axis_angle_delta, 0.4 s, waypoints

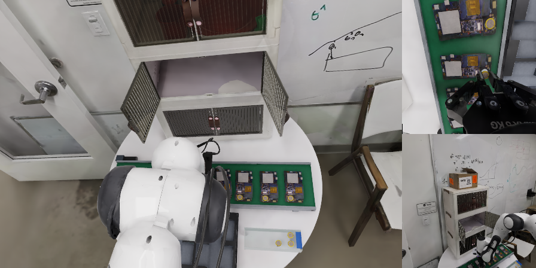R 557 79 80, -1 0 -100, -100 -7 1, 20. Camera 166 -185 1166, 50 20 -84, 14 -98 -15

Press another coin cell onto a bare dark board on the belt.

position: -0.3 0.0 -0.1; rotation: -0.61 0.76 -0.21 0.2; gripper: 0.0
